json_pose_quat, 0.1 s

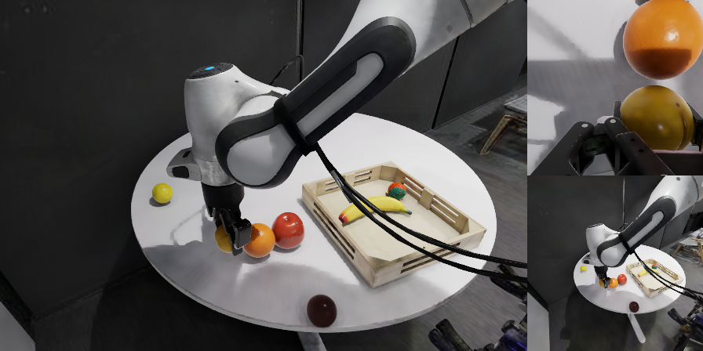R 623 348 63, 0 0 -100, -100 -1 0, 56. Camera 199 536 531, 69 -45 -56, -56 -82 -3
{"arm": {"position": [0.623, 0.348, 0.063], "rotation": [0.002, -0.712, 0.702, 0.001], "gripper": 0.056}}

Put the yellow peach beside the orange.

{"arm": {"position": [0.630, 0.356, 0.044], "rotation": [-0.002, -0.711, 0.703, 0.004], "gripper": 0.017}}
